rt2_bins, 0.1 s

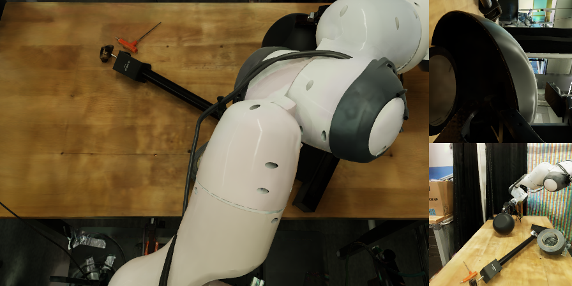R 596 -168 141, 16 97 -16, 4 15 99, 47. Camera 3 -22 817, 41 3 -91, 7 -100 0

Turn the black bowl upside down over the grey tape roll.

0 128 127 125 114 130 128 46
